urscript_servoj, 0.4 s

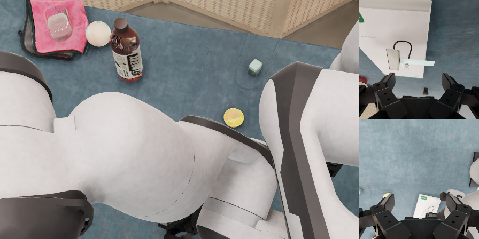R joints 0 -40 1 -153 1 111 45, 324 -243 302, -3 0 -100, -100 -1 3, 85. L joints -36 20 -29 -138 42 110 -41, 236 -12 60, 25 67 -69, -96 26 -10, 78. Camera 18 -69 1003, 40 7 -91, 18 -98 0
servoj([0.0017, -0.7031, 0.0093, -2.6757, 0.0117, 1.9419, 0.7808]) # right
rq_move(0) # right
servoj([-0.6256, 0.3507, -0.5111, -2.4069, 0.7414, 1.9199, -0.7070]) # left
rq_move(22) # left

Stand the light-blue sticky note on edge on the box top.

servoj([-0.6277, 0.4143, -0.4850, -2.3873, 0.7810, 1.9500, -0.7642]) # left
rq_move(21) # left
